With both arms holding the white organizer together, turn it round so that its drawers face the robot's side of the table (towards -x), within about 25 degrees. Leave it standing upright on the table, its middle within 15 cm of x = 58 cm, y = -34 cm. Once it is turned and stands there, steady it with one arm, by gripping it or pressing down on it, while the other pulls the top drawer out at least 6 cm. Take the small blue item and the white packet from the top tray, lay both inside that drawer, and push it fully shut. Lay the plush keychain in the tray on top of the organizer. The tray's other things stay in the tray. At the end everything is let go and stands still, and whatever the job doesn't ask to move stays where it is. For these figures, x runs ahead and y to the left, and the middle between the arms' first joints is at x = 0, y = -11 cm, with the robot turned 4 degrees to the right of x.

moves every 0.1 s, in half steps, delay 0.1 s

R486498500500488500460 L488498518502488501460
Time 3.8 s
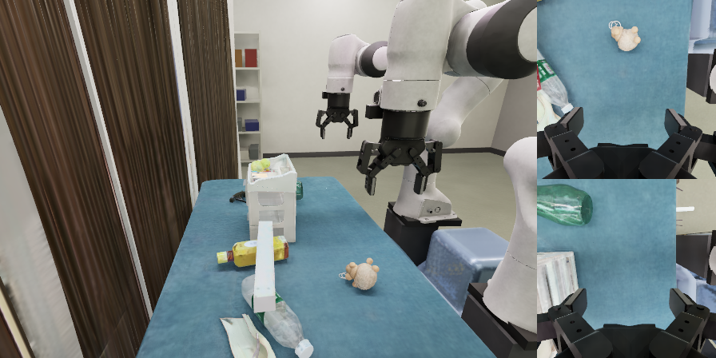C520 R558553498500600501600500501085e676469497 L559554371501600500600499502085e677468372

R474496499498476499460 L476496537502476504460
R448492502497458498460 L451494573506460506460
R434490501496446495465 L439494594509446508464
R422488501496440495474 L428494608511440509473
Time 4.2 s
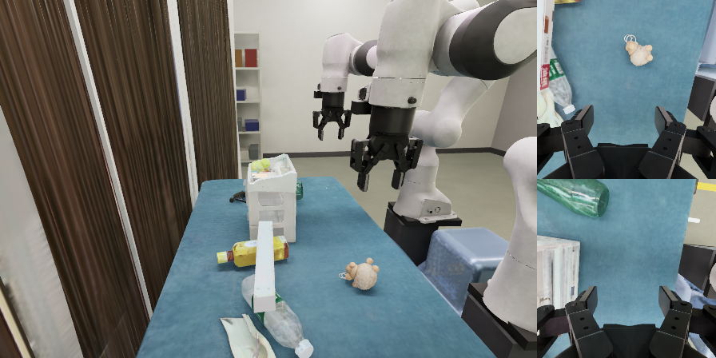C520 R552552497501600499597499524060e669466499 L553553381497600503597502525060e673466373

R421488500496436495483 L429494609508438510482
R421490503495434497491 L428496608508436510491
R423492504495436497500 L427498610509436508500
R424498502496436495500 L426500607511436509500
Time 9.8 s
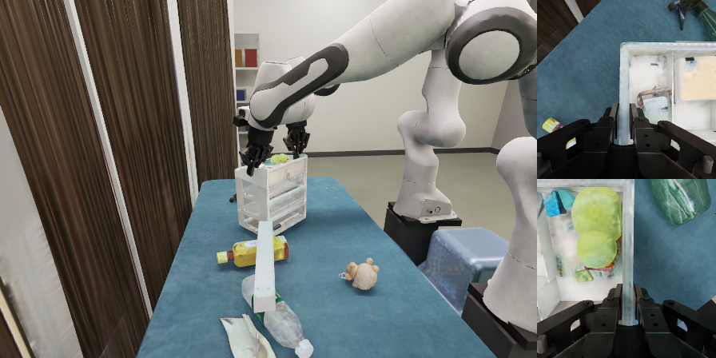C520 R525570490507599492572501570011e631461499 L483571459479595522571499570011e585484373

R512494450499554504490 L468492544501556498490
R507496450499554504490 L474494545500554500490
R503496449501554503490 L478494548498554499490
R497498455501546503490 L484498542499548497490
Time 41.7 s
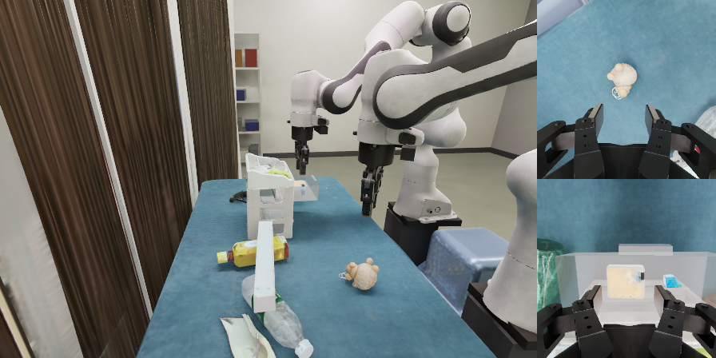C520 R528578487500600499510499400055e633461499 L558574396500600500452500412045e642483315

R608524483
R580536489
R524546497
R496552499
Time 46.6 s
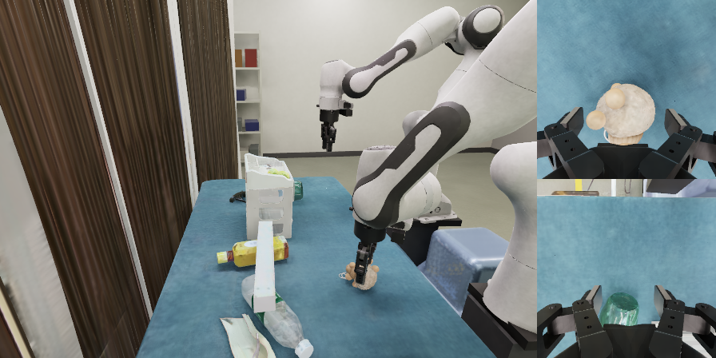C520 R557570529500600500510500400055e667465503 L560621397500600500451500413085e611475336

L500500500500500500460
L500498500500500500460
L500498500500500500460
L500498500500498500460
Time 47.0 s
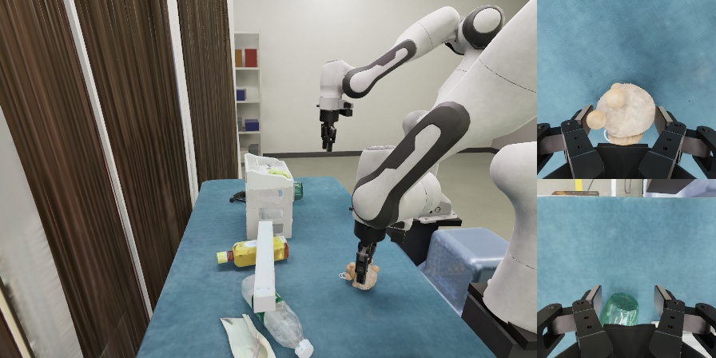C520 R557570529500600500510500400055e667465503 L560621397500600500451500413060e611475336

L501500498500498500460
L501480503500500500460
L498458506500500500460
L494430513500498500460
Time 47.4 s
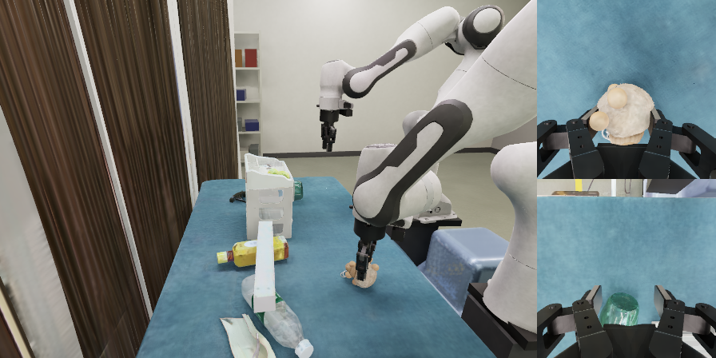C520 R557570529500600500510500400055e667465503 L560618397500600500452500412046e614475335

L493416517498496499460
L483404547499488497490
L472402568498480499490
L464402582498478499490
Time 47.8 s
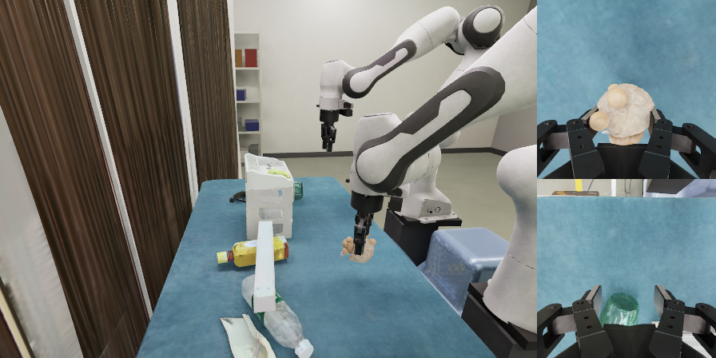C520 R557570529500600500510500400055e667465503 L556601404500600501458501409046e623474331

L467404581497476501490e480492523
L466406576500476500490
L466406576500476500490
L467406579499476497490
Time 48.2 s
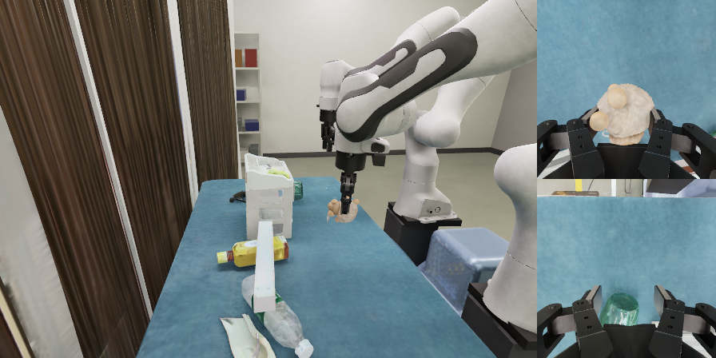C520 R557570529500600500510500400055e667465503 L549581420499600501474500404046e620472335

L463404581497476498490
L458412588498476499490
L456422591498476499490
L449444598498476499490
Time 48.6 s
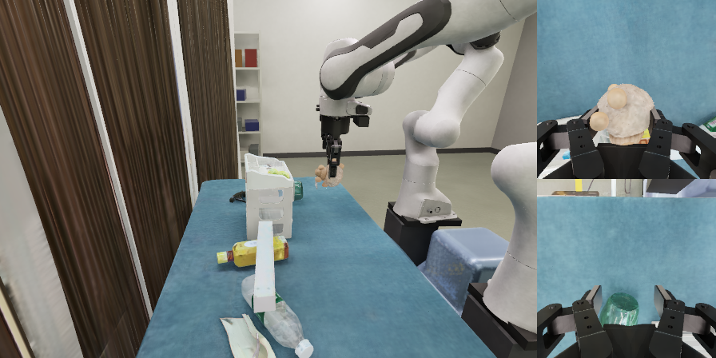C520 R557570529500600500510500400055e667465503 L541562437500600501491501400046e617468349

L444458602498476499490
L463478566500486500490
L473490544500492500490e483504551
L473502537502490497490e447520508
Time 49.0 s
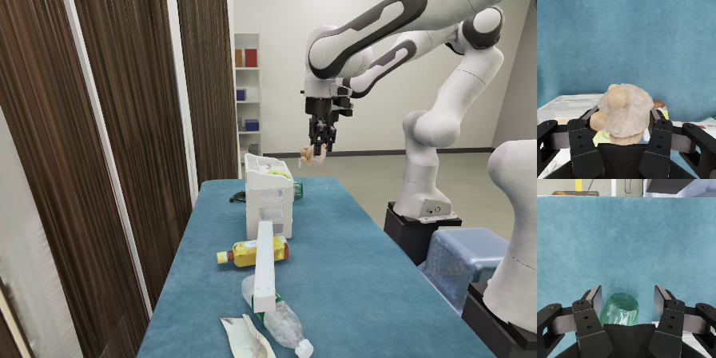C520 R557570529500600500510500400055e667465503 L533554454499600499504499400046e618464373

L450494570503486499490
L465488563496488502490
L455486574496486502490
L437490583499480502490
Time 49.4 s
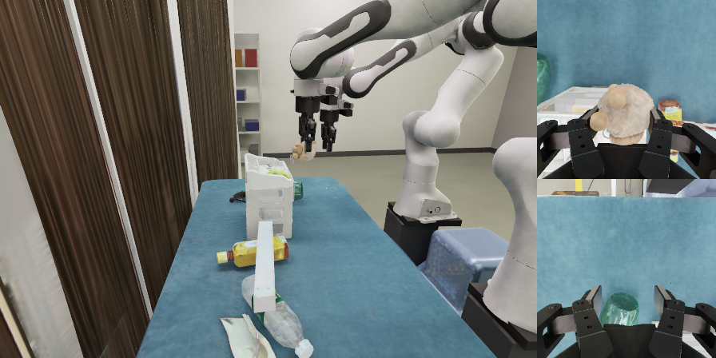C520 R557570529500600500510500400055e667465503 L526554466500600500513500401046e602472376

L408496597500482500490
L396504580498484499490
L408522540500490500490
L437544523500494500490
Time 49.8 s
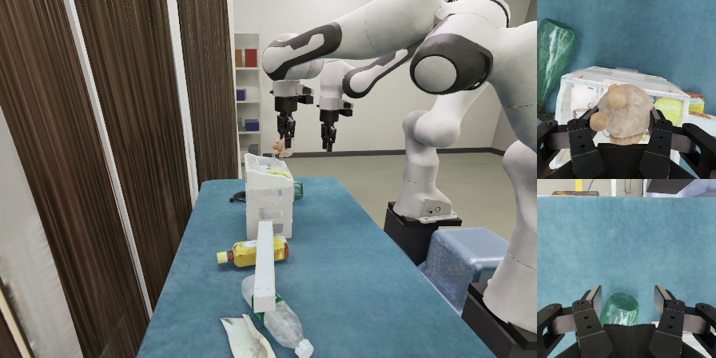C520 R557570529500600500510500400055e667465503 L509555482500600500525500403046e585486387

L478564512
L490562508
L494546501
L491534499e499502504
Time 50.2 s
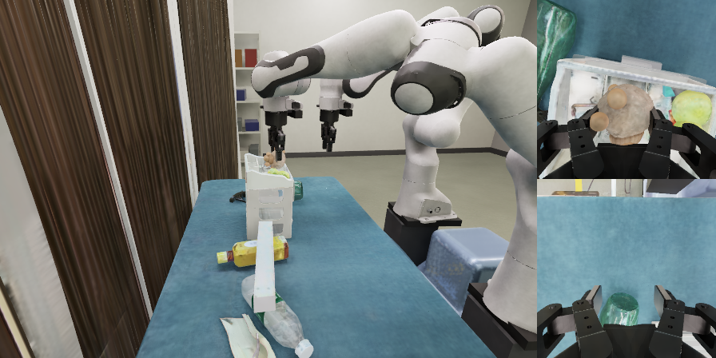C520 R557570529500600500510500400055e667465503 L504567484501600500526500404046e579494391

L490524501e502502508
L495522504
L501518506
L497502505
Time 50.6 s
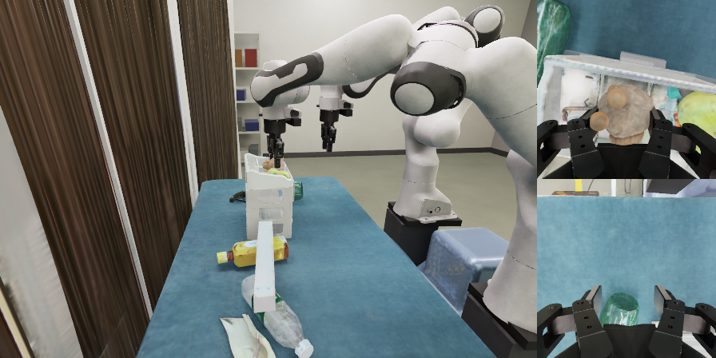C520 R557570529500600500510500400055e667465503 L503573484501600500526500404046e579495392

L497494501
L499496502
L499496502
L499496502
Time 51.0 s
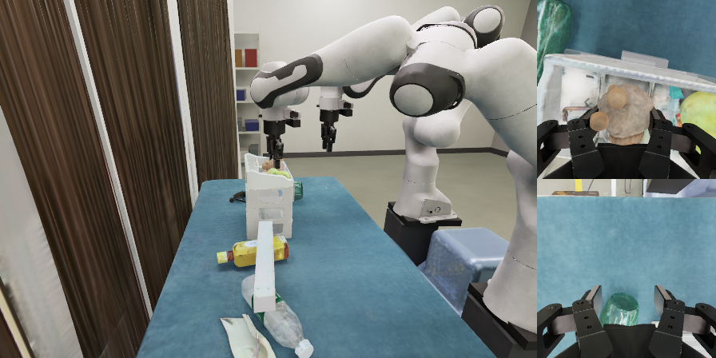C520 R557570529500600500510500400055e667465503 L502574484501600500527500404046e579495392

hold
hold
hold
hold
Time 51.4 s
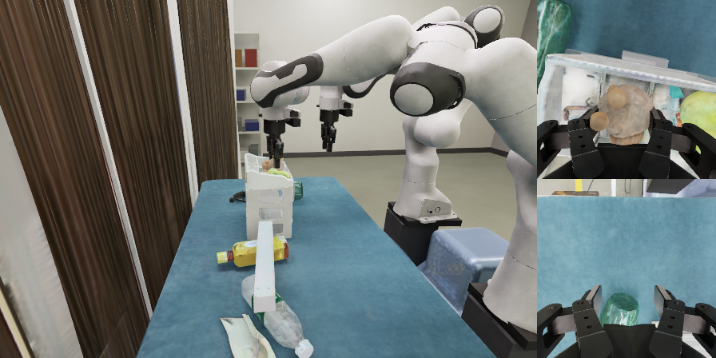C520 R557570529500600500510500400055e667465503 L502573484500600500526500404046e579495392

hold
L500500500500500500534
L500500500500500500534
L500500500500500500534
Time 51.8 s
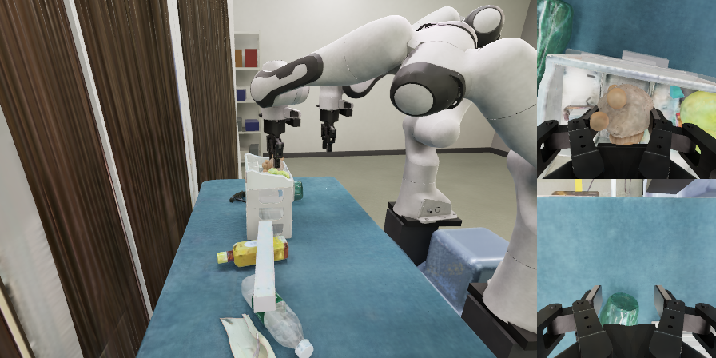C520 R557570529500600500510500400055e667465503 L502573484500600500527500404046e579495392

L500498500500500500528
L500480500500500500519
L500464500500500500511
L503440499
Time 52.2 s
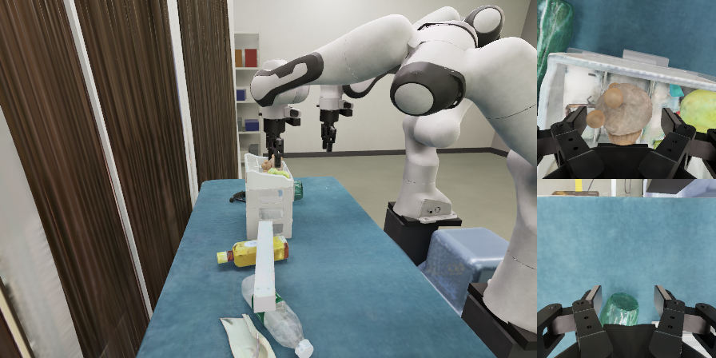C520 R557570529500600500510500400055e667465503 L502571484500600500527500404079e579495392

L506430499
L511420495
L520416492
L527428489
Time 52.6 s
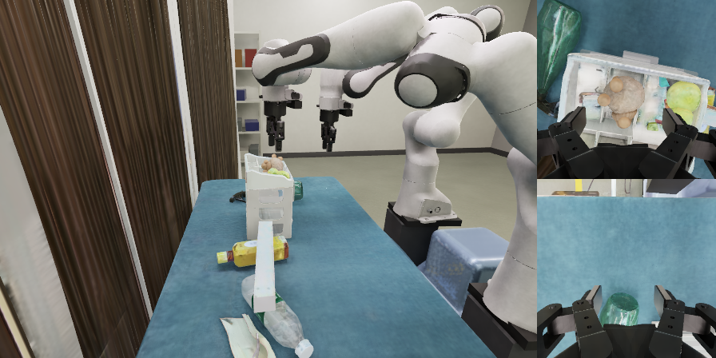C520 R557570529500600500510500400055e667465503 L503556484499600500527500404080e582491393

L528442487
L521466490
L514478493
L508490498
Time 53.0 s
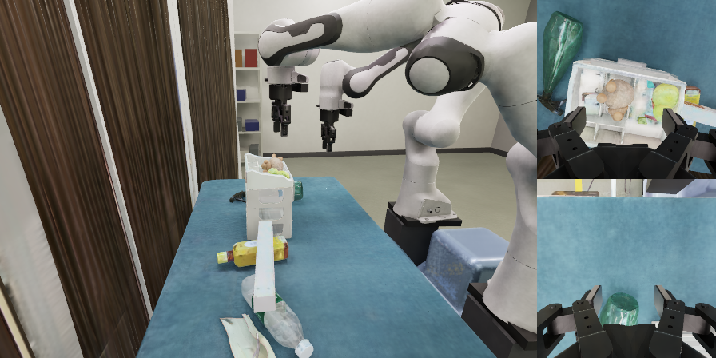C520 R557570529500600500510500400055e667465503 L507545482500600500527500404080e586486391

L504498498
hold
hold
hold
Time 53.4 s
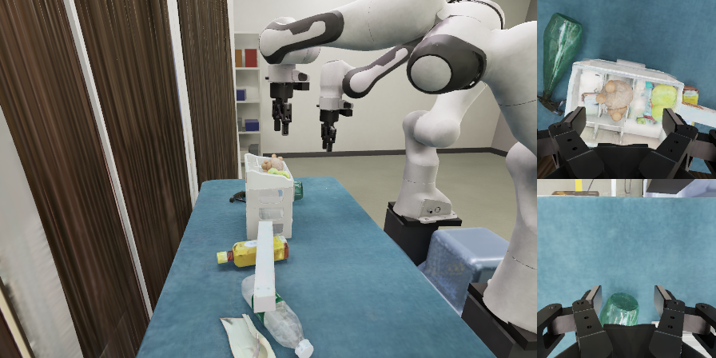C520 R557570529500600500510500400055e667465503 L508544481500600500527500404080e586486391

hold
hold
hold
hold
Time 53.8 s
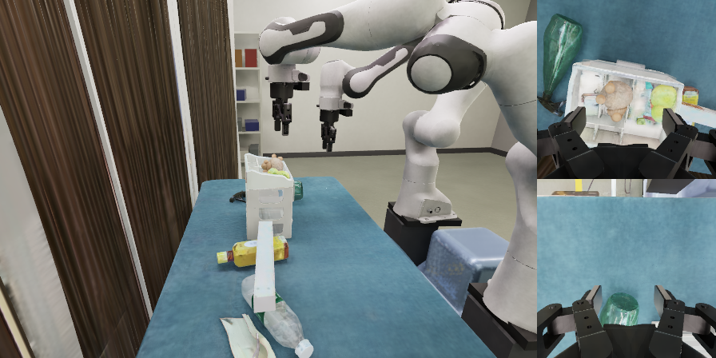C520 R557570529500600500510500400055e667465503 L508544481500600500527500404080e586486391

hold
hold
hold
hold
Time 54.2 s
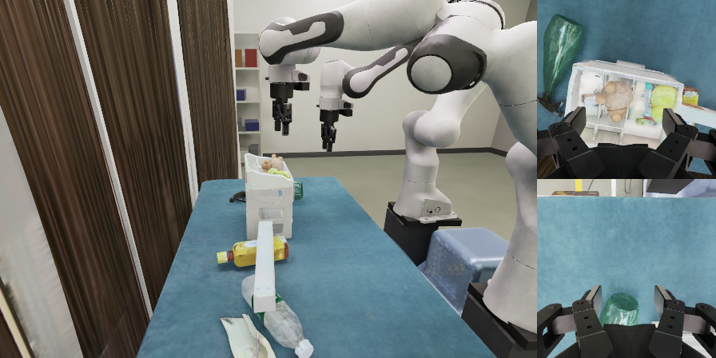C520 R557570529500600500510500400055e667465503 L508545481500600500527500404080e586486391

hold
hold
hold
hold
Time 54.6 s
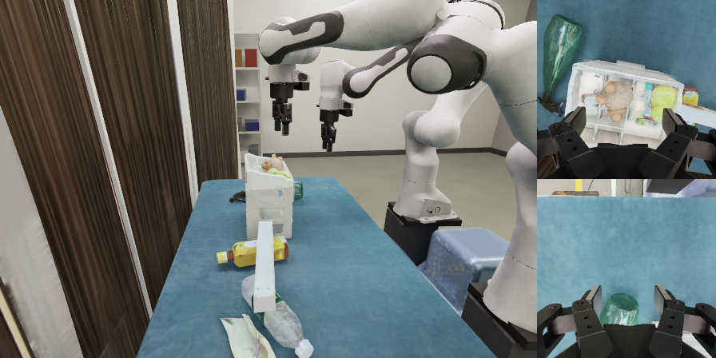C520 R557570529500600500510500400055e667465503 L508545481500600500527500404080e586486391

done
